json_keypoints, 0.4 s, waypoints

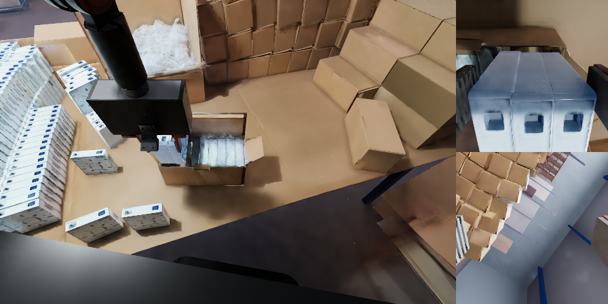R 434 -444 467, 77 63 -11, -27 47 84, 70. L 373 189 182, 12 2 -99, -16 99 0, 59. Base. Head 10 52. Camera 105 9 539, 61 9 -79, 16 -99 1
{"right": {"points": [340.8, -519.1, 479.3, 445.6, -465.3, 428.8, 421.7, -422.9, 504.5]}, "left": {"points": [358.0, 186.5, 300.6, 366.5, 227.4, 181.4, 379.4, 149.8, 181.7]}, "base": [0.0, 0.0, 0.000], "head": [0.173, 0.908]}

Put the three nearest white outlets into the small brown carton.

{"right": {"points": [340.8, -519.4, 478.7, 445.7, -465.4, 428.5, 421.6, -423.1, 504.2]}, "left": {"points": [353.3, 185.1, 295.4, 367.8, 206.7, 176.6, 374.2, 168.5, 176.8]}, "base": [-0.1, -0.2, 0.000], "head": [0.173, 0.906]}
